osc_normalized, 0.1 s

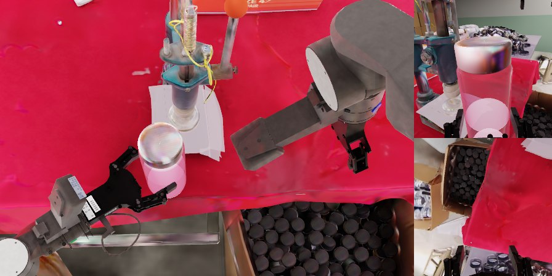R 439 -72 272, 12 -22 -97, 78 62 -4, 69. L 357 175 106, 79 -62 -4, -62 -79 1, 70. Camera 134 71 943, 34 5 -94, 31 -95 6

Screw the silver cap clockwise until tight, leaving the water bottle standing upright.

[0.000, 0.000, 0.000, 0.000, 0.000, 0.000, -1.00, -0.010, 0.034, 0.000, 0.001, -0.007, 0.020, 0.19]
